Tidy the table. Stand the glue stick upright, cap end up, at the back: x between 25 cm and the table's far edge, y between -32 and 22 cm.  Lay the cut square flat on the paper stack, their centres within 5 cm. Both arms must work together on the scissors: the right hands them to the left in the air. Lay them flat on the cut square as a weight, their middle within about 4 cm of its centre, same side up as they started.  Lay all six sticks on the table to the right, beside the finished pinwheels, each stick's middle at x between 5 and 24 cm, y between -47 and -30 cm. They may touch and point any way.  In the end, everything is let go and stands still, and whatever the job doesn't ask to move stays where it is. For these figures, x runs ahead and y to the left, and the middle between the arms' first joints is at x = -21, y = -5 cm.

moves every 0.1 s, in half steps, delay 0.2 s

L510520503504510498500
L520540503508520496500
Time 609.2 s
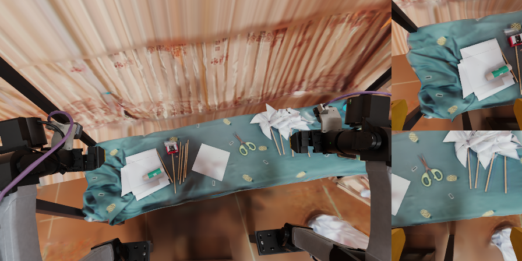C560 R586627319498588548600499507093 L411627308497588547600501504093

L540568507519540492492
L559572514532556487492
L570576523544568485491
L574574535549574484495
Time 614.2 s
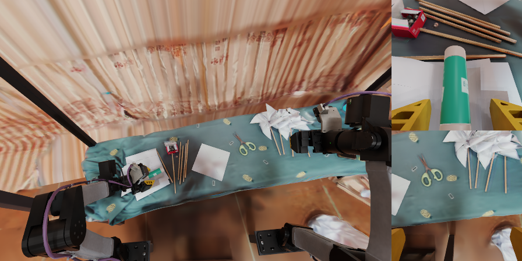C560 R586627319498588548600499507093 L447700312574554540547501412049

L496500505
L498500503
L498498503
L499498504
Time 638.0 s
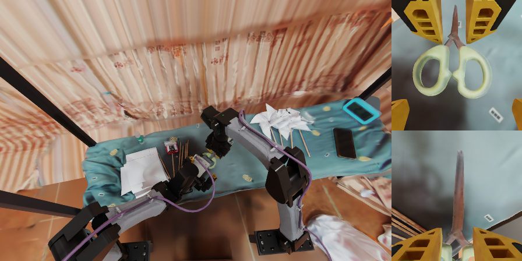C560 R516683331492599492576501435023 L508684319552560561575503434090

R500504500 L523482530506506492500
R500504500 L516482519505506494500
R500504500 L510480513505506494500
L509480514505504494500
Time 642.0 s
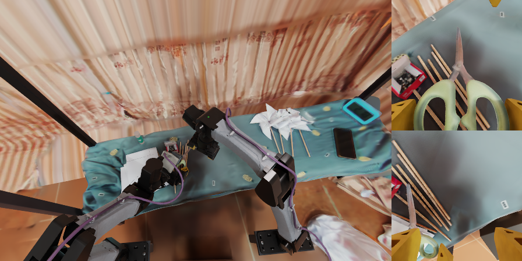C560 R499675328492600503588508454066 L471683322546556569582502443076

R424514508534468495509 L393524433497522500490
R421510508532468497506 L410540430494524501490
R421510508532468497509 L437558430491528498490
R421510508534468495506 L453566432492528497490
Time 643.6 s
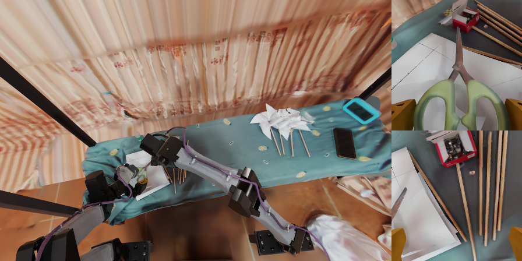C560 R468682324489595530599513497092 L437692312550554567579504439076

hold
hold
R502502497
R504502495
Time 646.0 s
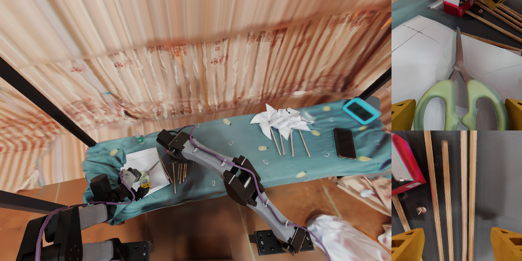C560 R481703332500598519600501495057 L437700310552555566578501438076

R501532486490500500500
R500528487490500500500
R500526487490500500500
R501524488491500498500
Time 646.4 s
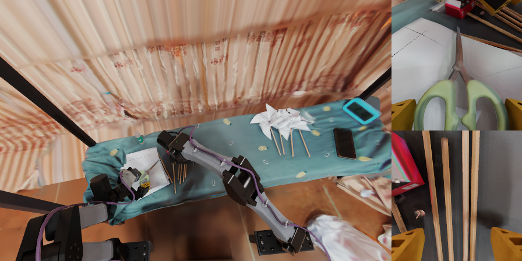C560 R480704332499598519600502495057 L437699311551554567578502438076

R502520491492500497500
R502512494
R504510495
R504510495
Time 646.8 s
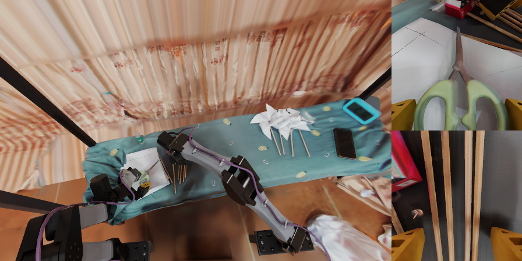C560 R480706331499599517600502496057 L437699311551554566578502438076

R504510495
R502510497
R502510497
R502508497
R504510498
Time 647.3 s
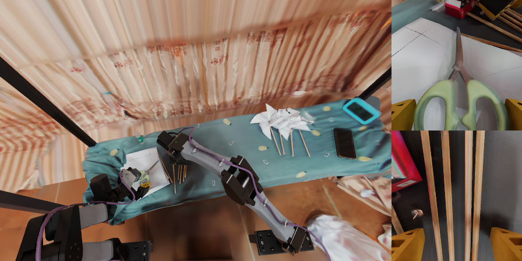C560 R480706331500599516600501496056 L437699311551554566578502438076

R502510497
R502510497
R502508497
R502508497498500499460 L500502500500500500514
R502508497498500499460 L500502500500500500513
R505508496498500499471 L500500500500500500511
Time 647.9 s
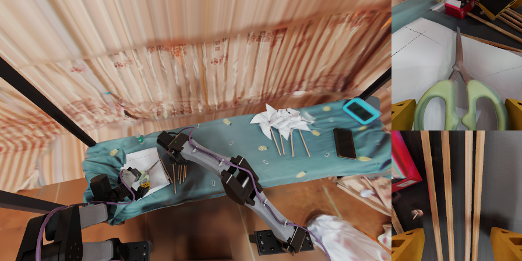C560 R480706331499599516600501496037 L437700311551554566578502438077

R504502498498500499490
R504502498498500499492
R504502498500500497492
R504502498498500499492
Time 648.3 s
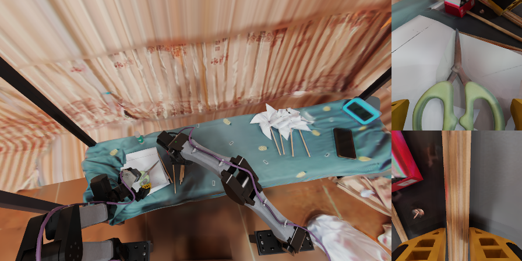C560 R480706331500599516600501496017 L437700311552555566578502438087

R504476498 L492476494
R505448496 L486454485
R536434499500498500490 L480430477499494502500
R566422502 L480422470494492501500
R620424507503494500490 L472414457482480501500
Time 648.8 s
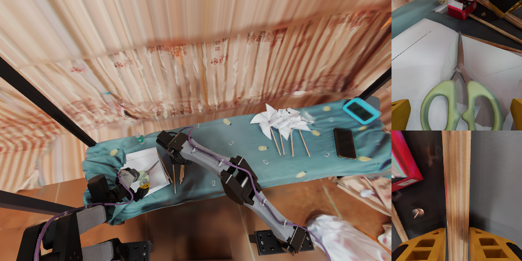C560 R480706331501599514600500496016 L435694310549553569580505440087

R656422519505492504490 L462412447473466502500
R672422537510490510490 L457420440466456502505
R666424549518488516490 L457436438460452500505
R653428552523484520490 L463468442457456498500
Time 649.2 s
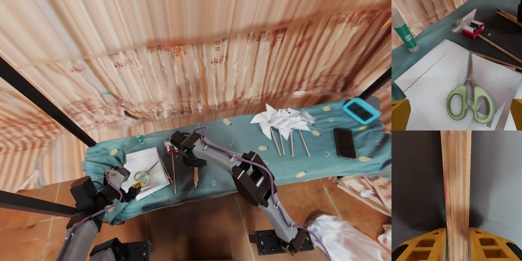C560 R505705327508600505600492499016 L429676306538553576586511450090

R646430552526480519490 L468482449462462497500
R645434553527480518490 L479496462471474498500
R650438553526480515490 L484498475481482498500
R651442548526480512490 L488496486488488499500
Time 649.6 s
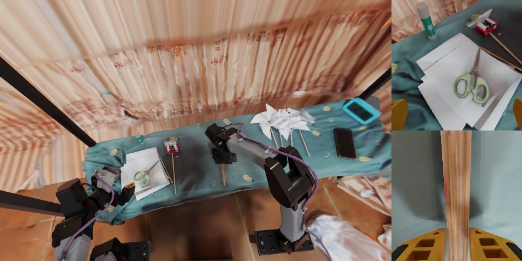C560 R535703330505600504600495501016 L426671301526564572593504463092

R651444545526478509490 L489490492494490501500
R633446542524478508490 L488486496496490502500
R618448539525478506490 L488484499498492503500
R589460534525480504490 L490484500500494503500
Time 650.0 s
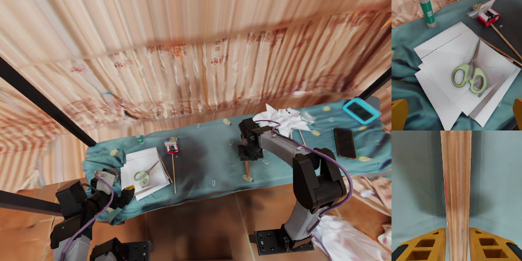C560 R559703333502600505600498504016 L425672299525567570594501465092

R568470529523482502490 L493488500
R536478529523486502490 L497496498
R516486529523490502490
R505490526522492501490
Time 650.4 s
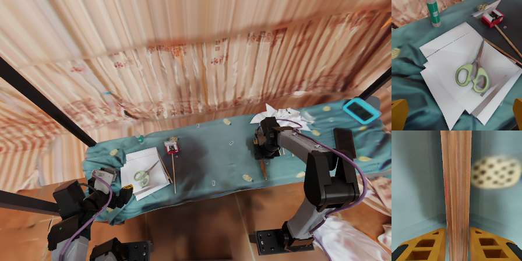C560 R575704334499600506600500510016 L424670299522567570595502468092

R504494525520496500490
R504490521517498500490
R504486518514498501490
R505486514513500500519
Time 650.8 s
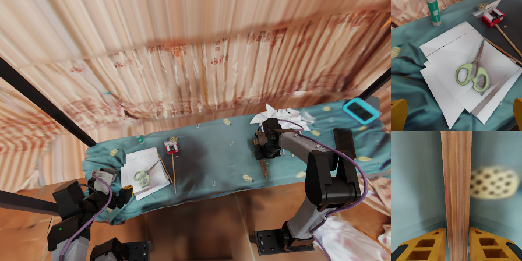C560 R575706336499600509599500513016 L424670299522568570595502468092

R505486514513500500519
R506486515513500500514
R514486515514500495500
R515486514514500495500
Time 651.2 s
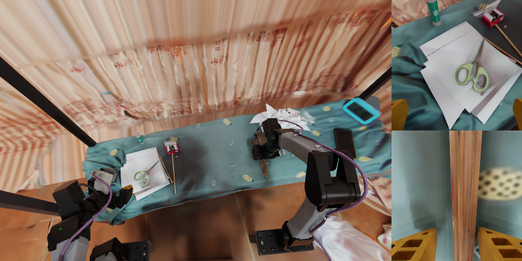C560 R573706336496599509599503513033 L424670299522568570595502468092

R515486514514500495500
R512456514514500495500
R510426513514500495500
R465412506514496498500
R422398501516492499500
R366398495520488503509
R333406490521486506509
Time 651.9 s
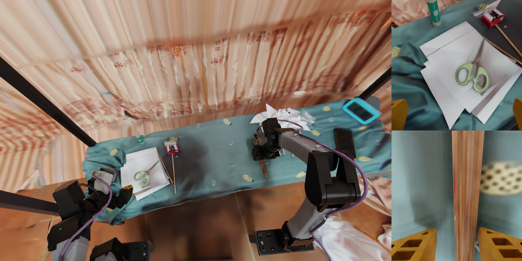C560 R569703334496600506599503516033 L424670299522568570595502468092

R324416485520490510510
R325422487519494512506
R325426487518498513508
R322434487515498514505
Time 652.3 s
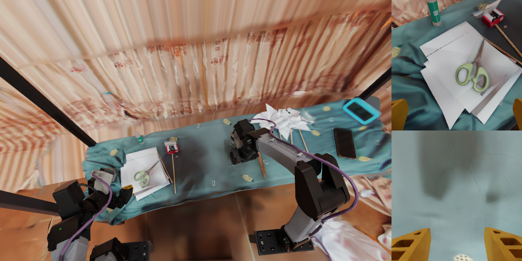C560 R539697328492599509595505532047 L424670299522568570595502468092

R322444481512498511508
R324448478509496512506
R324444478509496512508
R326440479510496513505
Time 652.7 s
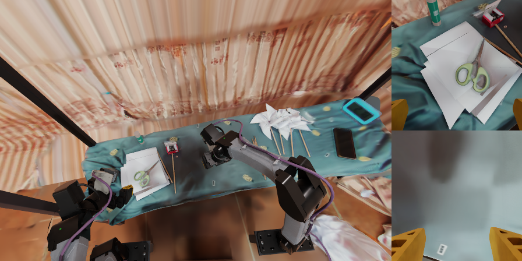C560 R512694324487599510591508540056 L424670299522568570595502468092

R343440483509496512507
R362442481509496512505
R397446488506500509505
R420448490507502508500
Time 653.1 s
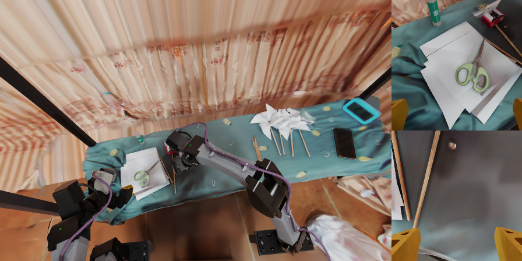C560 R478691319480597510586512549066 L424670299522568570595502468092

R451450496505502506500
R468450499506504505500
R486452502506504505500
R492452507506506505500
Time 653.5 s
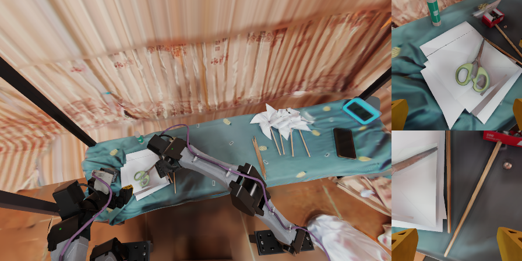C560 R467691316479597509585513551068 L424670299522568570595502468092

R497452508508504506500
R494452511508504509500
R494452511508504509500
R493452510508504509500
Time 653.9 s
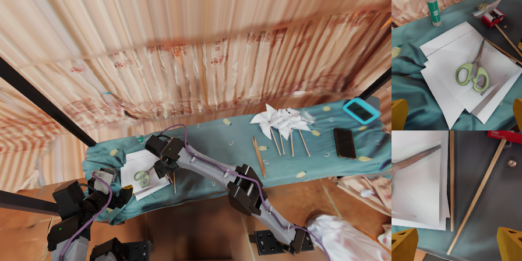C560 R467690316480598509585513551068 L424670299522568570595502468092

R493454510508504509500
R493456510508504509500
R496460509508502506500
R497462508508502506500
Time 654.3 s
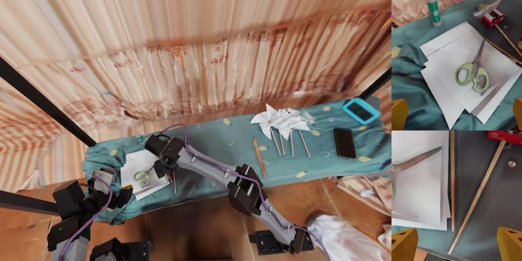C560 R467690316480597509586513549068 L424670299522568570595502468092

R497464508508500506500
R499474504505500504500
R499490502
R500504500
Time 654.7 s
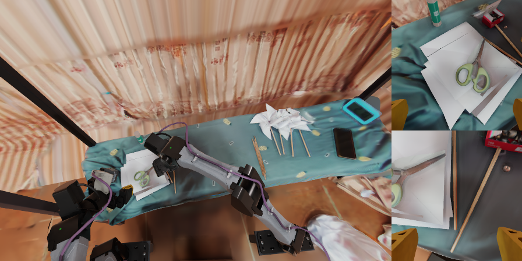C560 R466685317477597512586514549068 L424670299522567570595502468092

R501512498
R501512498
R501512498
R500512500
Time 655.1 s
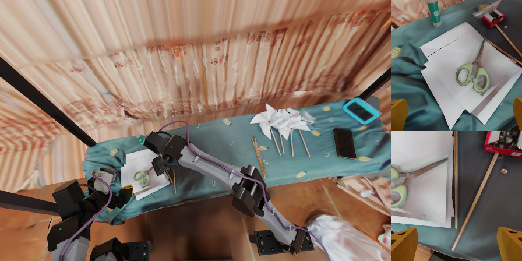C560 R466683317476596513586515549068 L424670299522567570595502468092

R500512500
R500510500
R500512500
R501512498
R501512498
R501512498
R502538507503500490490
R504562515507502480490
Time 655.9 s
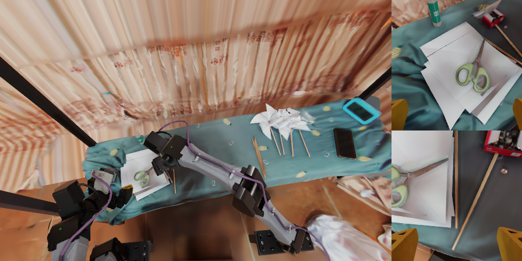C560 R466683317476596513586515549068 L424670299522567570595502468092

R503590520511502476487
R507602518509504474493
R510588513507502480500
R505566514506502492500
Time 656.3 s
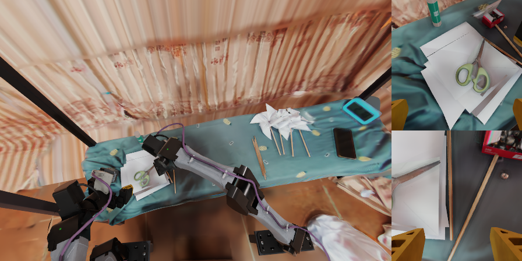C560 R466692319484597515587507549054 L424670299522567570595502468092

R500546513506502499500
R499544512506502502500
R498540509
R498536509
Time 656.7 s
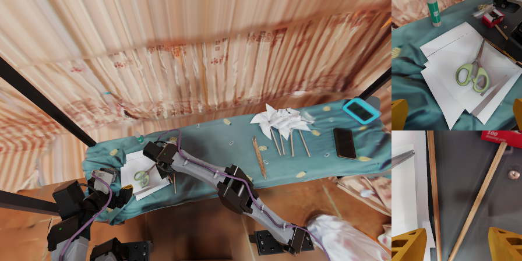C560 R467703319490598517587500549052 L424670299522567570595502468092

R497530508
R500534507
R500532507
R500530507
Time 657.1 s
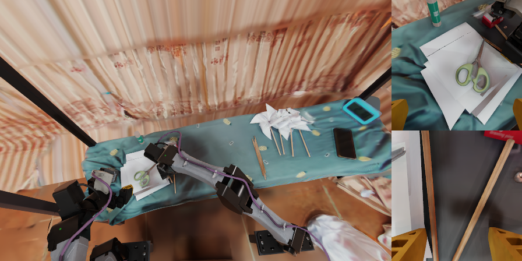C560 R467705319490598517587500549052 L424670299522567570595502468092

R501530506
R501528506
R501528506
R502530504
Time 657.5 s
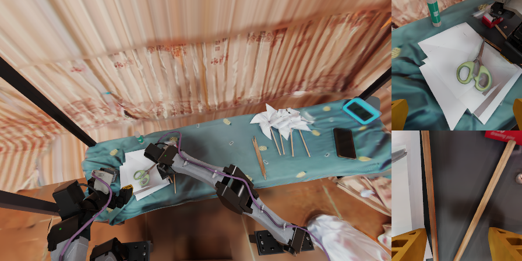C560 R467705320490598517587500549052 L424670299522567570595502468092

R502530504
R502530504
R502530504
R502530504
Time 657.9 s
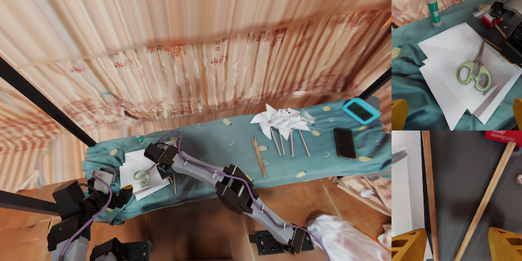C560 R467705320489598518587501549052 L424670299522567570595502468092

R502530504
R502530504
R502530504
R502530504
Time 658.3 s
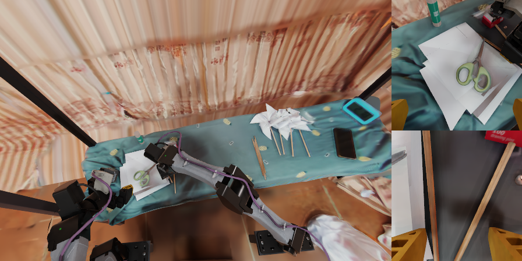C560 R467705320489598518587501549052 L424670299522567570595502468092

R502530504
R502530504
R503532502
R503532502
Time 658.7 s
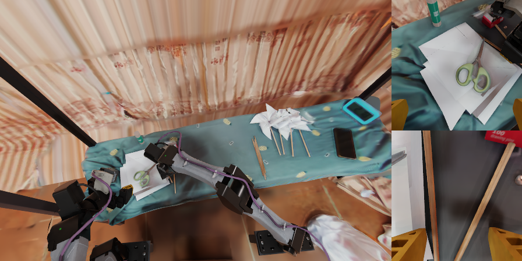C560 R467705320489598518587501549052 L424670299522567570595502468092

R502532504
R501524508501502498493
R498516513501502498493
R499524514501502498491
R502532511500502497495
R507532508499502494481
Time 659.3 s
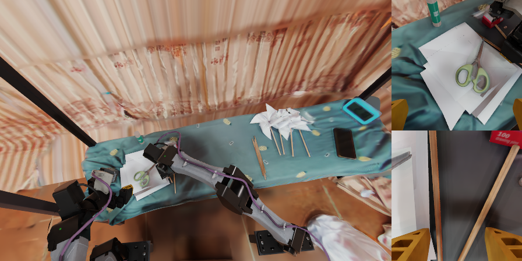C560 R465705320488597519587502550043 L424670299522567570595502468092

R508532506499502494483
R509532504498502496491
R509532502
R509532502
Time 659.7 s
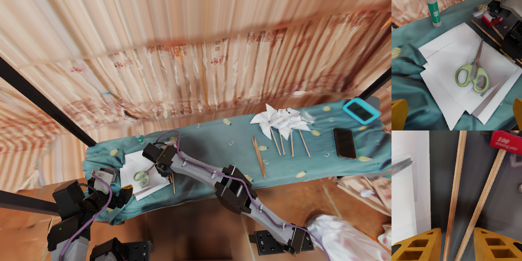C560 R465705321488597520587501549025 L424670299522567570595502468092

R507532500
R507532500
R507530500
R507530500
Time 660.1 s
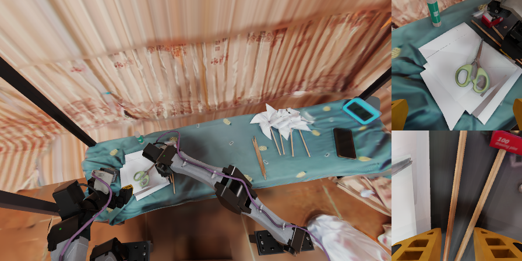C560 R465705321488597520587501549025 L424670299522567570595502468092

R507530500
R507530500
R507530500
R507530500
R507530500
R507530500
R507530500
R507530500
R507530500
R507530500
R513526500
R518522496
R518526496
R517530498
R518530496495500494500
R518530496495500494500
R518530496495500494475
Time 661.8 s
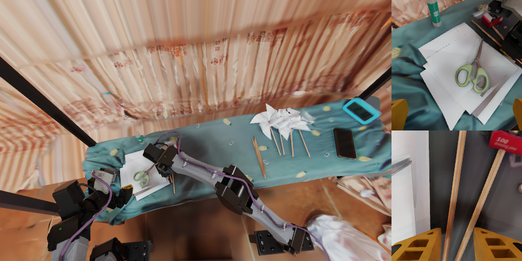C560 R465705321487597521587501549025 L424670299522567570595502468092

R518530496495500494475
R509528492492498497491
R512532487492498494500
R512532487492498494500
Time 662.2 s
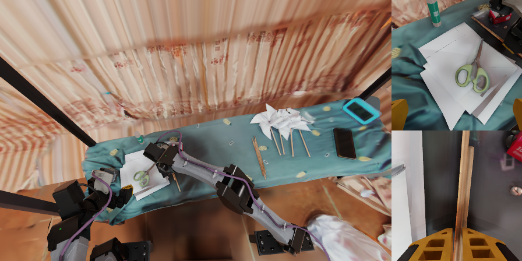C560 R466705322487597522588500548004 L424670299522567570595502468092

R512532487492498494500
R512532487492498494497
R512532487492498494497
R512532487492498494497
R512532487492498494497
R512532487492496494497
R512532487492496494497
R512532487492496494497
R512532487492498494497
R512532487492496494497
R512532487492496494497
R512532487492496494497
R512532487492496494497
R512532487492496494497
R511524488492496494514
R510516490492496494505
R509510494492500494508
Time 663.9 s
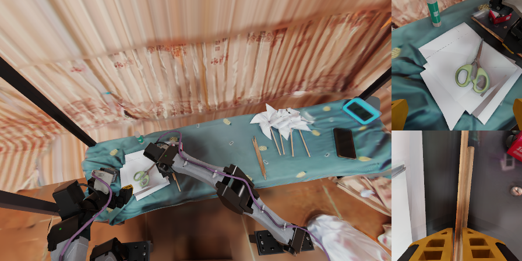C560 R465705322487597522588501548005 L424670299522567570595502468092

R513502500493506492500
R513504500493512492518
R519504502495520494514
R523504500495518494507
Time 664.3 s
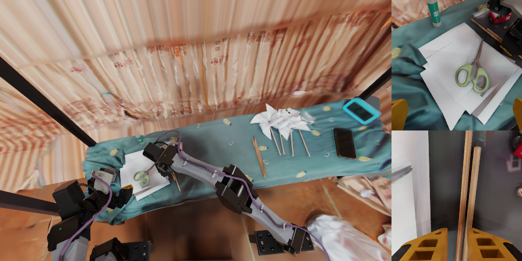C560 R464705322486597521588502548016 L424670299522567570595502468092

R527504500494514491500
R526510499496510489500
R526514499496508489500
R526518499496506489500
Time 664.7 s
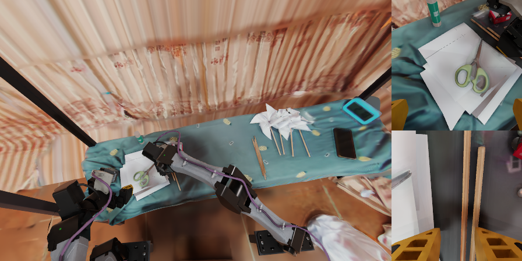C560 R463704322486597521590504544026 L424670299522567570595502468092

R527524498496506489500
R526528499496506489500
R527532498496506489500
R527532498496506489500
R528534499496506489500
R530534497496506489500
R530532497496506489500
R530532497496506489500
R530534497494506488500
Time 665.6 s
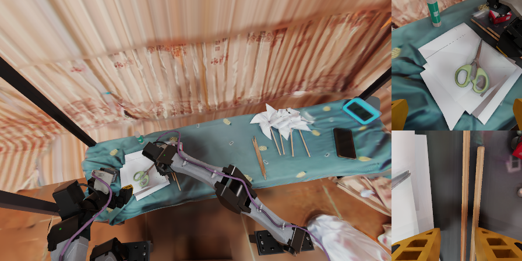C560 R463705322486597521590504543026 L424670299522567570595502468092

R530534497494506488500
R530534497494506488500
R530532497494506488500
R528532496494506488500
R530534497494506488500
R530534497494506488500
R530534497494506488500
R500500500500500500500
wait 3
R502488501
R504476501
R513478502498504493505
R522480507496508489505
R524490505497508490500
R525498504496508492500
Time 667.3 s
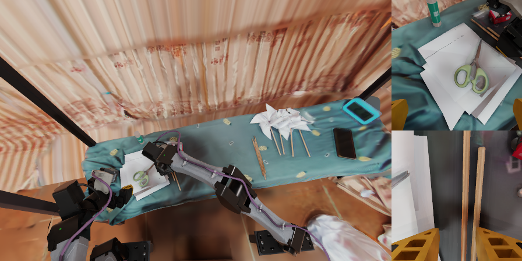C560 R463704322487597521590503543031 L424670299522567570595502468092

R525504504498506493500
R525510504498506493500
R525516504498506493500
R526522505498506493500
R528522503497506490500
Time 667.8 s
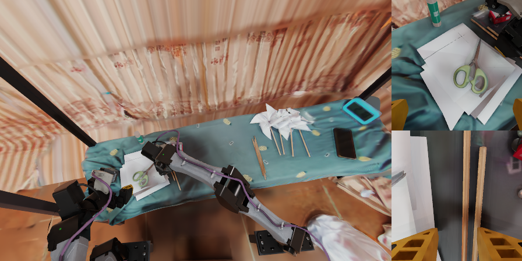C560 R463705322487597520590503543031 L424670299522567570595502468092

R528522503497506490500
R528522503497506490500
R528522503497506490500
R528522503497506490500
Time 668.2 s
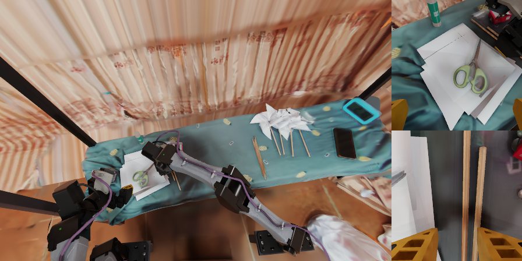C560 R463704322487597521590503543031 L424670299522567570595502468092

R528522503497506490500
R528522503497506490500
R528522503497506490500
R528522503497506490500
R528522503497506490500
R528522503497506490500
R528522503497506490500
R528522503497506490500
R518512503498504493500
R507502500500502497500
R504488501
R502474501500500500500
R504460501
R506446502498502499500
R515440504498504496500
R526440505498506493500
R532450501499506492500
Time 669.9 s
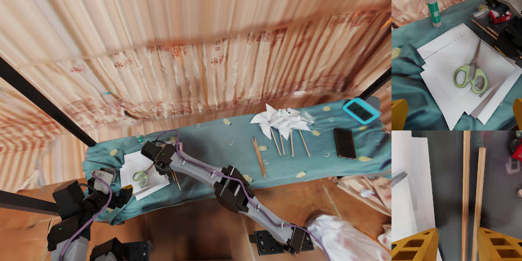C560 R462703323487597521590503543031 L424670299522567570595502468092

R527460500499506494500
R518462503
R512460504
R510462503
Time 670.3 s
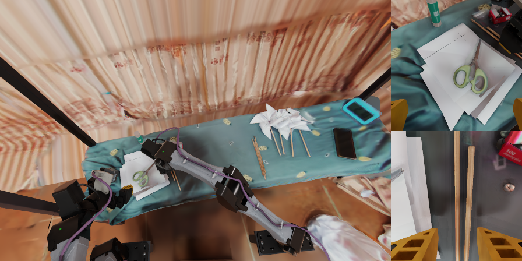C560 R465701322490598519591501542031 L424670299522567570595502468092

R510462503
R509462504
R505462506
R500462507505502504500
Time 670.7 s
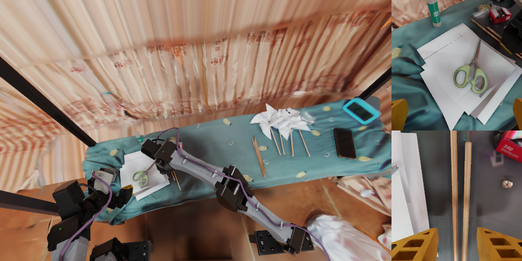C560 R466701322493598518591500541031 L424670299522567570595502468092

R495462506504500505500
R491464506505500506500
R492472504504500505500
R496484502
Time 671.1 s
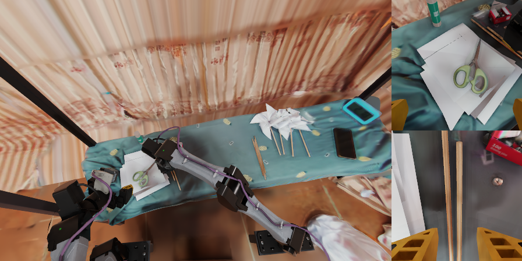C560 R467699323493598519592499540031 L424670299522567570595502468092

R497496500
R500504497
R500506497
R500506497
